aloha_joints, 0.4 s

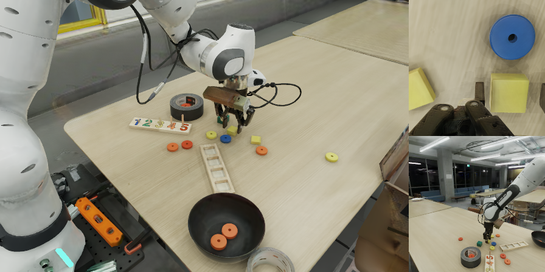R joints 0 28 0 -112 0 142 -15, 619 10 23, 0 1 -100, -25 97 1, 49. Camera 3 -516 602, 54 58 -61, 74 -68 0
[0.003, 0.491, 0.008, -1.958, 0.009, 2.470, -0.257, 0.59]

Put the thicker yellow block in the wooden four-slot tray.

[0.016, 0.511, -0.006, -1.941, 0.010, 2.470, -0.247, 0.11]
